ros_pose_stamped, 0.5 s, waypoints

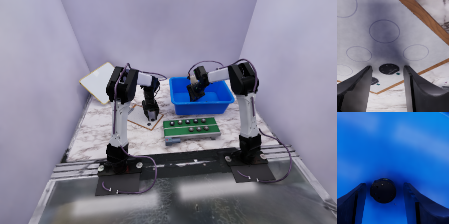R 470 -138 24, 50 24 -83, 43 -91 -1, 46. L 312 153 16, 0 0 -100, 19 -98 0, 39. Camera -386 112 710, 73 -6 -68, -8 -100 0
right_pose: {position: {x: 0.4696, y: -0.1379, z: 0.0240}, orientation: {x: -0.934, y: -0.207, z: -0.285, w: 0.067}}
right_gripper: {position: 0.0462}
left_pose: {position: {x: 0.3118, y: 0.1529, z: 0.0163}, orientation: {x: 0.996, y: 0.094, z: 0.001, w: 0.001}}
left_gripper: {position: 0.0393}

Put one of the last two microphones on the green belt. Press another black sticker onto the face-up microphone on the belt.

right_pose: {position: {x: 0.4688, y: -0.1382, z: 0.0231}, orientation: {x: -0.934, y: -0.207, z: -0.284, w: 0.067}}
right_gripper: {position: 0.0151}
left_pose: {position: {x: 0.3112, y: 0.1517, z: 0.0093}, orientation: {x: 0.996, y: 0.093, z: -0.005, w: -0.005}}
left_gripper: {position: 0.0226}
